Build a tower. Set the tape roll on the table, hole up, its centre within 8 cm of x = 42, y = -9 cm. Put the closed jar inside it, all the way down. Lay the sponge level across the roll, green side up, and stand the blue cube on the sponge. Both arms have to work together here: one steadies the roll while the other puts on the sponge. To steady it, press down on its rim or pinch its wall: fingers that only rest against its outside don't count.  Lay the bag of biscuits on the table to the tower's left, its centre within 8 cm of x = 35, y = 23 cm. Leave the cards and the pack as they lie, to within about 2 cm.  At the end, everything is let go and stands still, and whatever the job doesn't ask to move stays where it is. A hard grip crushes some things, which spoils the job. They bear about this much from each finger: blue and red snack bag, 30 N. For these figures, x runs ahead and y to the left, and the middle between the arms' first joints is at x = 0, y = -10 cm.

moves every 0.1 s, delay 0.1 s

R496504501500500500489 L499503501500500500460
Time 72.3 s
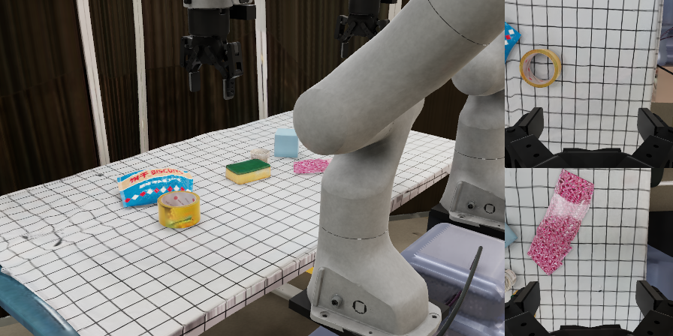C520 R563559594498600501572502431085e650477511 L475560504501600501573500431085e562478422

R491507503500500500489 L498506502501500499460
R483513505500500500493 L496511503502500498460
R479516506 L495513503502500498460
R475518507 L494516504502500498470
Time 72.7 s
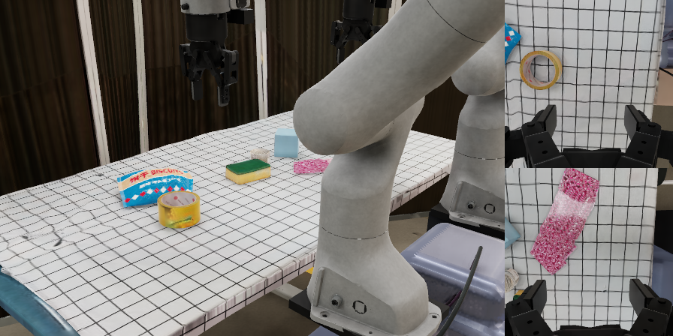C520 R559563596498600501572502431074e646475515 L474563504502600502573500432057e560477423

R474519508 L494518506503500497480
R473519508 L493521506504500497490
R474519508500499499500 L493521506504500497500
R474519508 L494521506503500497500
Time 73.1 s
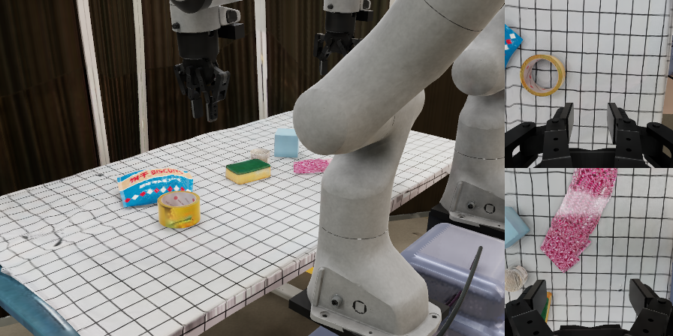C520 R549571599498600501573502431074e636471524 L472571506506600507573500432032e555474426

R474519509 L493520506503500497500
R474519509 L492521507503500497500
R474519508 L493521506504500497500
R474520507 L493521506504500497500
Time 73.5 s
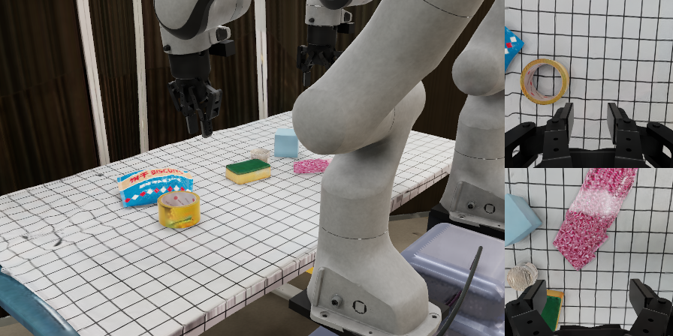C520 R538579602499600501573501432074e625469533 L469580508510599511573500432032e548472431

R475521508 L493521506504500497500
R476521508 L494521506503500497500
R475521508500499499500 L494521506503500497500
R475521508 L493520506503500497500
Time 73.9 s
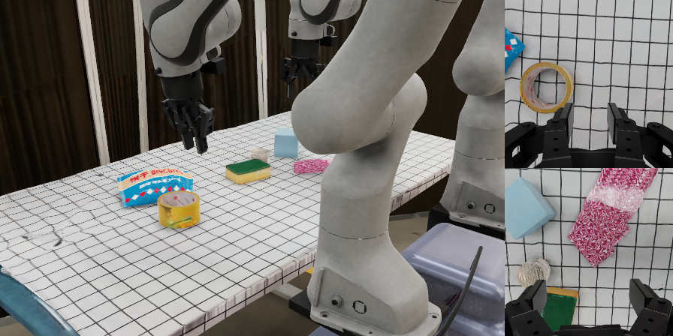C520 R528588605499600500573501432074e614470542 L466589510514598515574500432032e540470437

R475522509 L492520506504500497500
R477522508 L493521506504500497500
R476522507 L494521506504500497500
R475522507 L493521506503500497500
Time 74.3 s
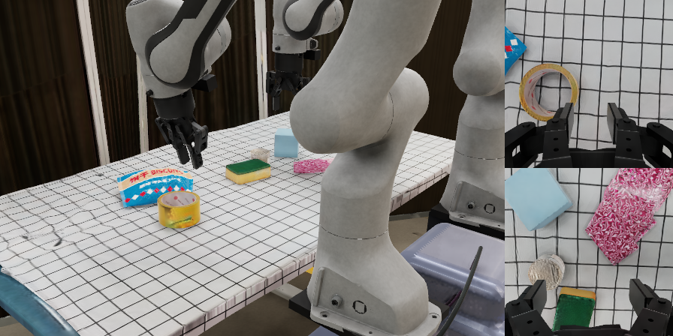C520 R519598609500600500574500432074e603473551 L463597512518596520574500433032e532469444

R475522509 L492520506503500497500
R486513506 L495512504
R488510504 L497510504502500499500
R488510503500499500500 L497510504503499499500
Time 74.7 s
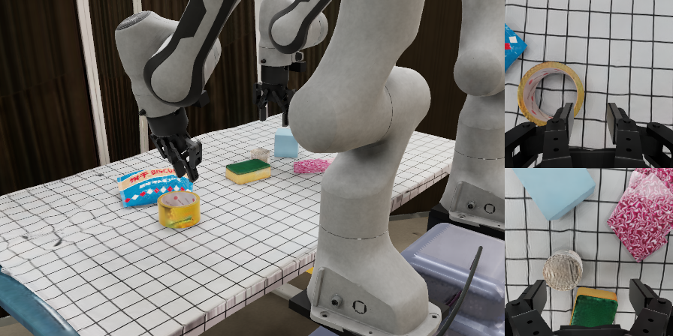C520 R511605611500600500574500432074e594478558 L461604513521595523574500433032e525470451

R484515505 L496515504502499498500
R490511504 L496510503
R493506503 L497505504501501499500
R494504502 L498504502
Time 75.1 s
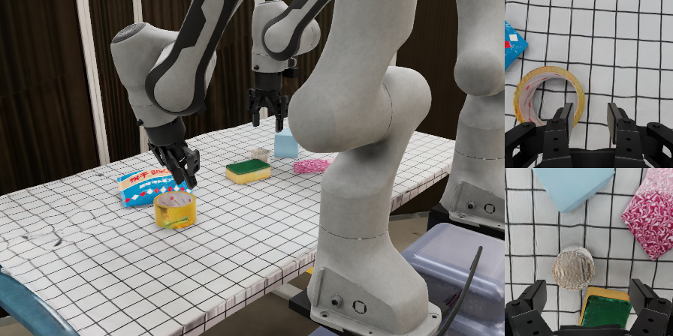C520 R506609613499600500574500433074e589481561 L460608514523594525574500433032e521471455

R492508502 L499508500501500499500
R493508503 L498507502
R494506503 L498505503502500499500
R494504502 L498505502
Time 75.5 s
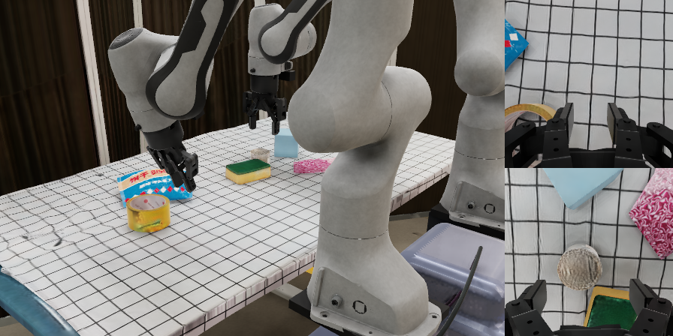C520 R504612613500600500574500433074e587482563 L459611515524593526574500433032e520471457

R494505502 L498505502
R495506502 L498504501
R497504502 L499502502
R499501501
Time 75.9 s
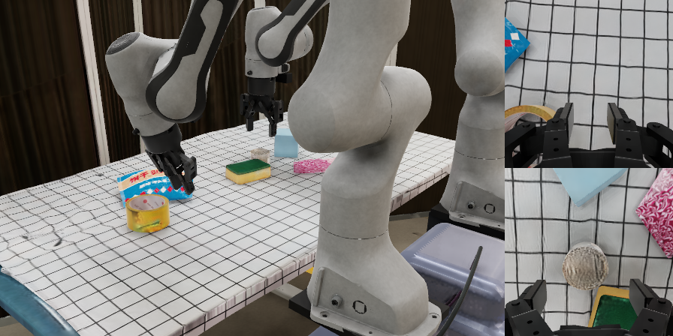C520 R502613614500600500574500433074e586484564 L459612515525593527574500433032e518472459

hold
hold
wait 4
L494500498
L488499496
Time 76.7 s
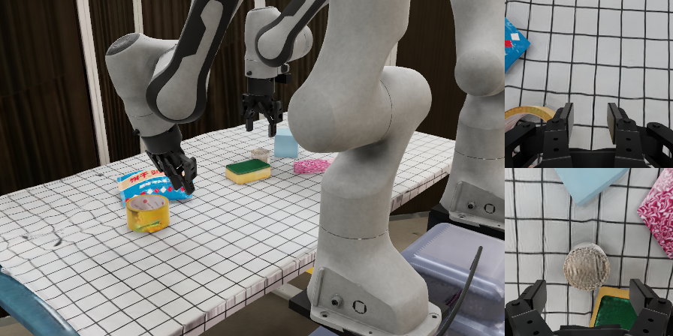C520 R502614614500600500574500433074e585484564 L458612515524593527574500433032e518472460

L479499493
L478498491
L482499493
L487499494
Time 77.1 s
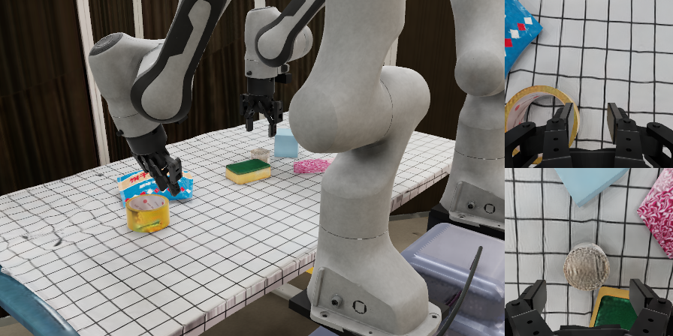C520 R502614614500600500574500433074e585484564 L450612513524593528574501433032e515473461

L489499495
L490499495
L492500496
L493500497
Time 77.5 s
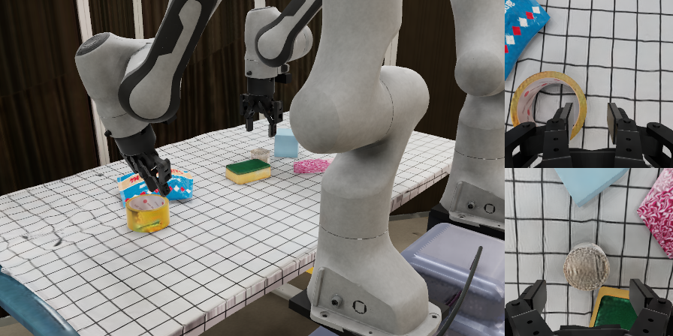C520 R502614614500600500574500433074e585484564 L446612512524593528574501433032e512474463

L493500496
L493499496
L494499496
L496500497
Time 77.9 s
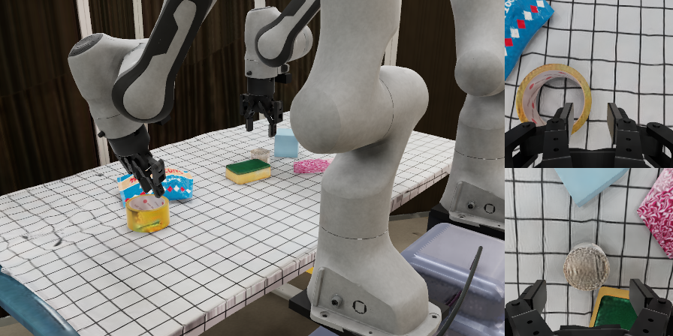C520 R502614614500600500574500433074e585484564 L443612511524593528574501433032e511475464

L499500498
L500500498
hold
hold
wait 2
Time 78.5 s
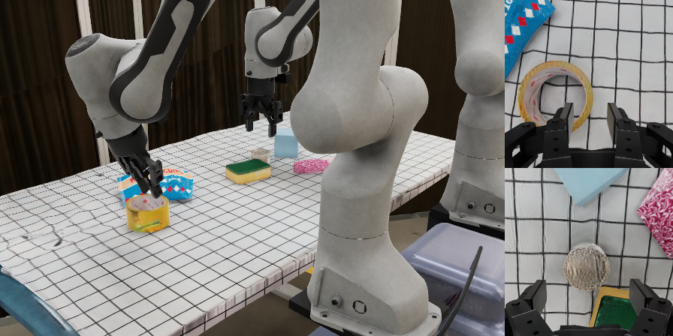C520 R502614614500600500574500433074e585484564 L442612510524593528574500433032e510475464

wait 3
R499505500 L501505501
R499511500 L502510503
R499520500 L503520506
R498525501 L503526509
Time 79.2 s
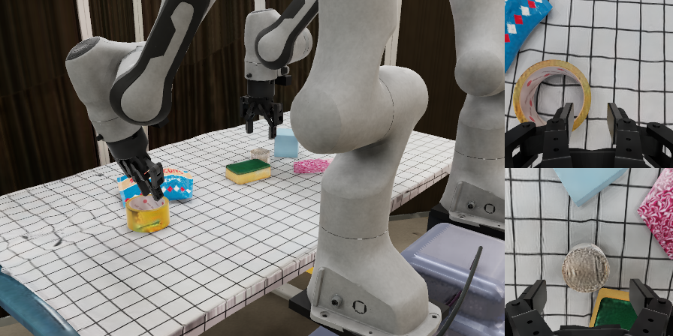C520 R502616614500600500574500433074e584485565 L443614511525593527574500433032e509476466

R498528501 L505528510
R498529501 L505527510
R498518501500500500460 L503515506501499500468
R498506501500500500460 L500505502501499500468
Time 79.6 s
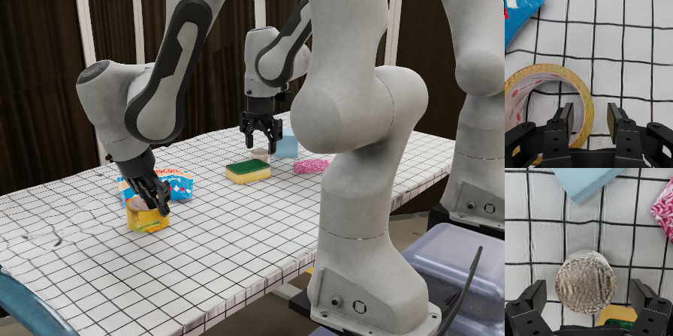C520 R502627614500600500574500433072e580489568 L445625514525593527574499433031e505479472

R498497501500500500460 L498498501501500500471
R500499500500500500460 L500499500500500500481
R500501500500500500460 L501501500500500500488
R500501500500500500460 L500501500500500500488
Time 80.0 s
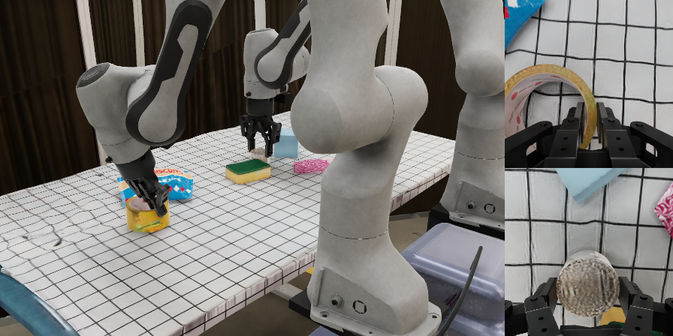C520 R501627614500600500574500433053e579490568 L445625514525593528574500433012e504480473

R500501500500500500460 L500501501500500500488
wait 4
R500491500 L500494500
R500481500 L500488500
R500473500 L500485499
R501474499 L501487498
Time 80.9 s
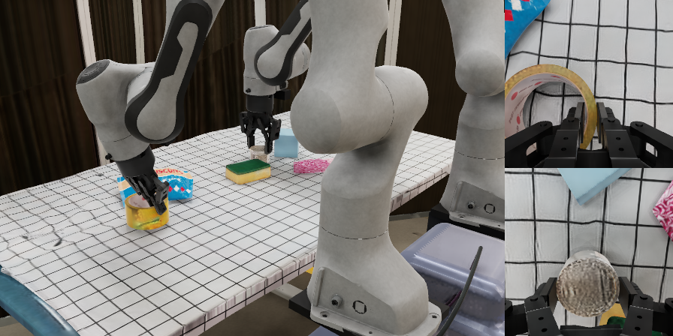C520 R501623614500600500574500433053e580489567 L445623515525593528574500433012e505479472

R501482498 L502492498
R501486498 L501493499
R501489499 L501494499
R501484499 L501491498
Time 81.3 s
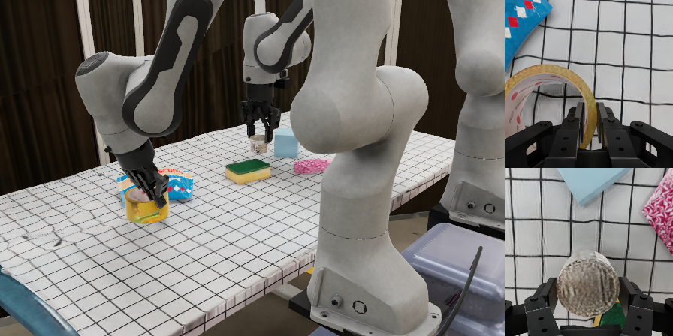C520 R501617614500600501574500433053e583485565 L445620515525593528574500433012e507478470

R501480499 L501487498
R500484498 L501489499
R500493498 L501495499
L502501498
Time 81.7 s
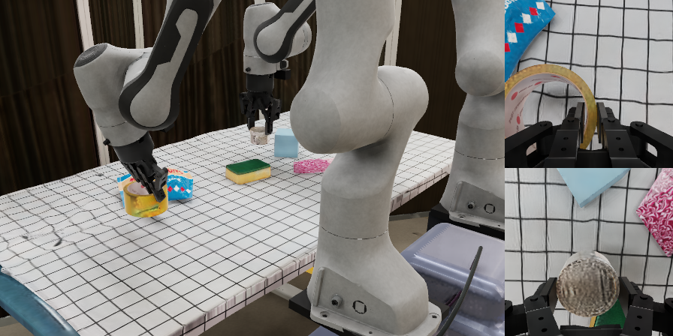C520 R501611614500600500574500433053e586483563 L445617515525593528575500433012e509476467

hold
R500497500 L500498499
R500498499 L500498499
hold
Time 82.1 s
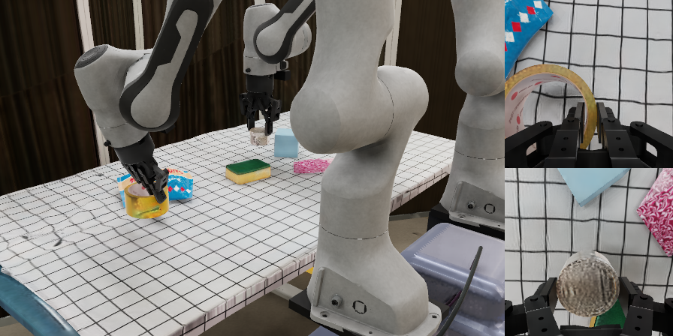C520 R501612614500600500574500433053e586484563 L445617514525593528574500433012e508476468

hold
hold
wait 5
L505500503
L510500506
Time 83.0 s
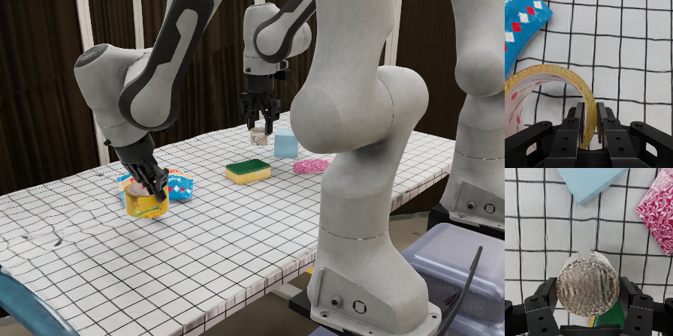C520 R501611614500600500574500433053e586483563 L445617514525593528574500433012e509476467

L518500510
L522500512
L527500514
L528499515
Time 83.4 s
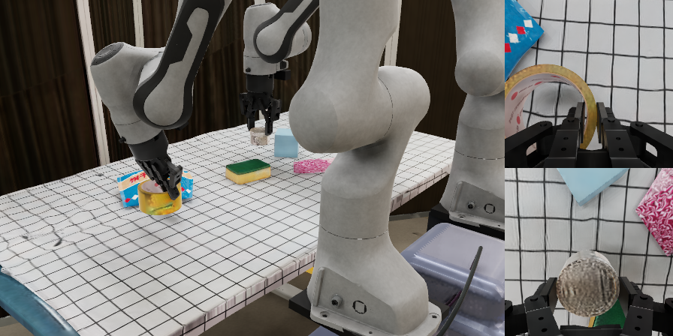C520 R501611614500600500574500433053e586483563 L453617518526593527574499433012e512475466

L528499516
L528500515
L528500515
L529500515
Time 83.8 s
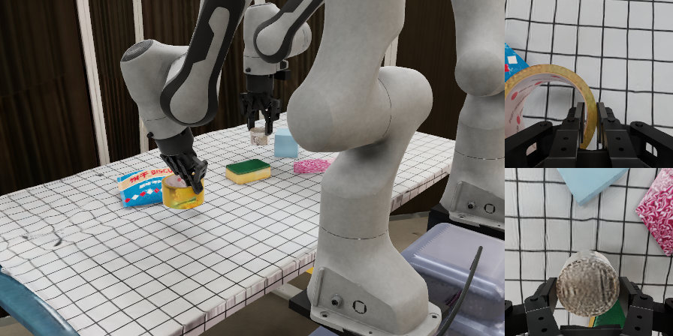C520 R501611614500600500574500433053e586483563 L466616524526593527574499433012e517473464

L528499516
L528500515
L528500515
L528500515
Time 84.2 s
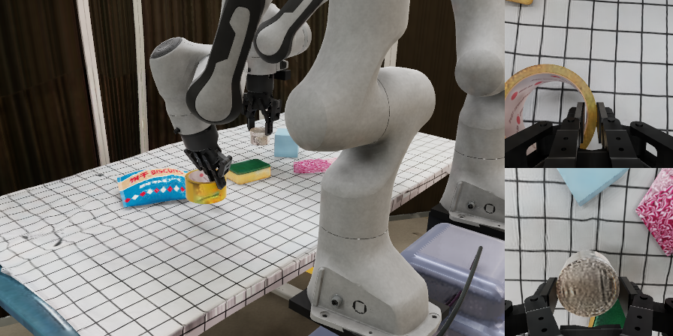C520 R501611614500600500574500433053e586483563 L478616531526593527574499433012e522472464

L528501515
L528502515
L528503515
L528503515
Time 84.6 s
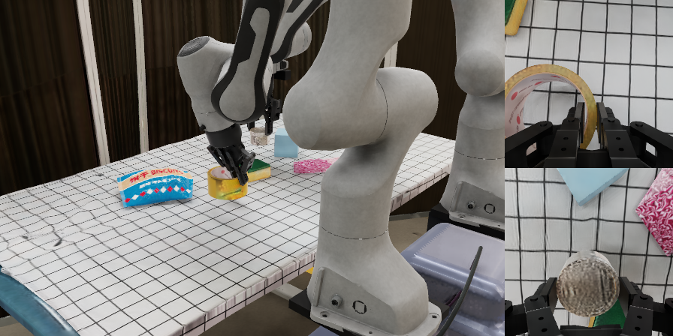C520 R501611614500600500574500433053e586483563 L490616537526593527574499433012e525472464

L526505514
L522506512
L513505508
L508507506
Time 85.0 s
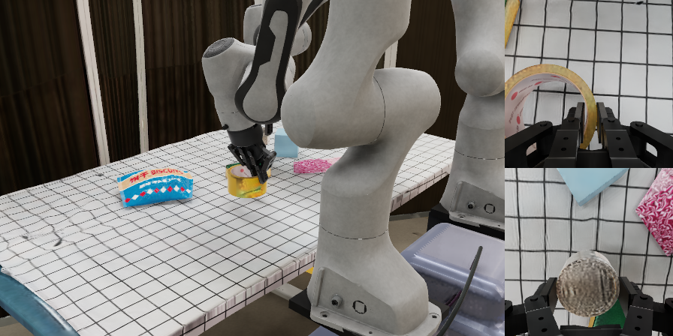C520 R501611614500600500574500433053e586483563 L501618542526593527574499433012e527472467

L507509505
L508511505
L504506504
L500505502
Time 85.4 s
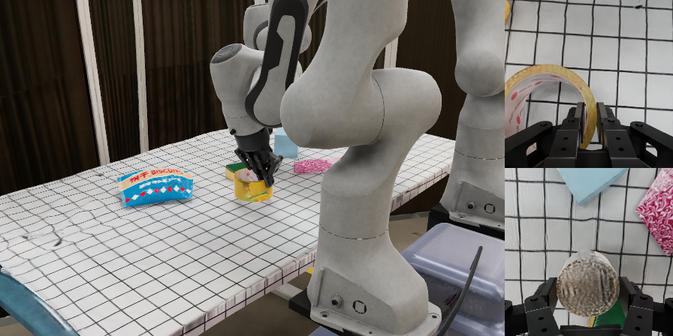C520 R501611614500600500574500433053e586483563 L504621544526593527574499433012e527473470

L499507500
L500510500
L500509502
L501507502
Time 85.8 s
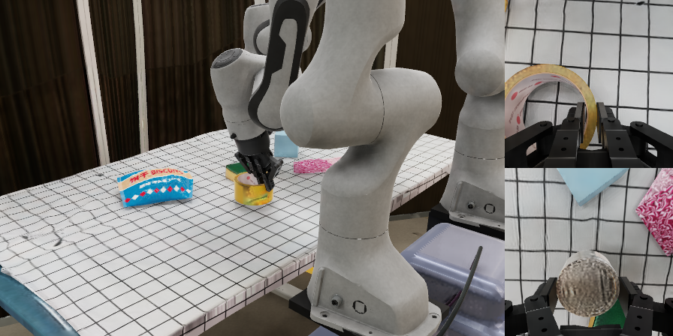C520 R501611614500600500574500433053e586483563 L504623544526593527574499433012e526474473

L500507501
L500505501500500501516
L499502501500500501516
L500501501500500500516
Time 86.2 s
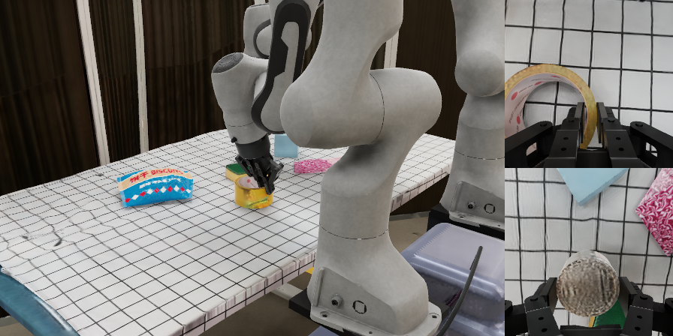C520 R501611614500600500574500433053e586483563 L504625544525593527574500433016e525475475

L500501500500500500508
hold
hold
hold
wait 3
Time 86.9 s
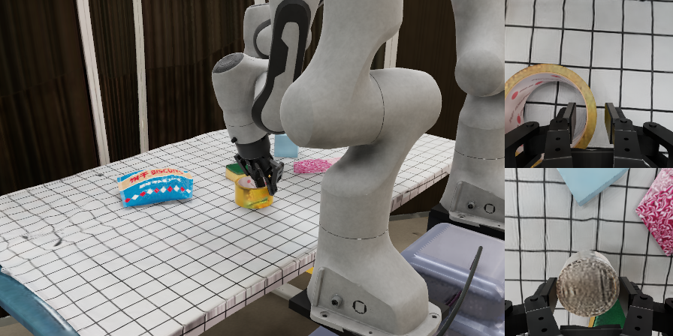C520 R501611614500600500574500433053e586483563 L504625544525593527574500433028e525475475

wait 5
L500493500
L500487500
R500500495 L497481498502500498500
R500500490 L493480494504500496500
